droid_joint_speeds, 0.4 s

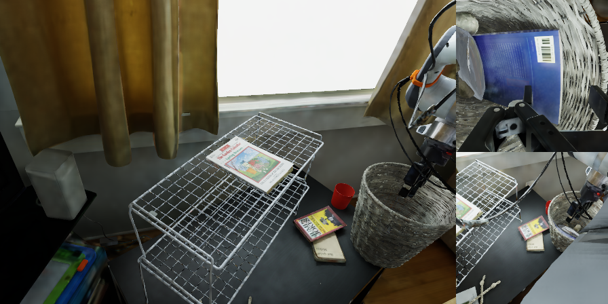R joints -11 41 -31 -114 37 118 -82, 384 -288 297, -17 43 -89, -20 87 45, 63. Camera 11 445 870, 74 -31 -60, -34 -94 7

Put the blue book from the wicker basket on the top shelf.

[-0.02, 0.06, 0.03, 0.02, 0.03, 0.03, -0.01, 0.28]
